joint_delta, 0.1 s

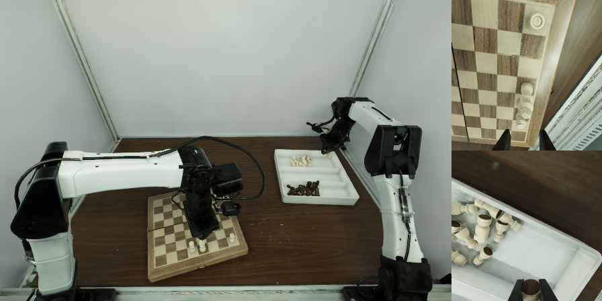R joints -4 142 135 -72 -6 -27, 524 -417 78, 20 9 -98, 40 -92 -1, 16. L joints -68 109 93 -75 -1 -1, 135 72 119, -1 3 -100, -92 -39 0, 26. Camera -177 6 656, 78 0 -63, -1 -100 -1

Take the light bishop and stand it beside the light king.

R506491495495498516484 L498498502508495497508
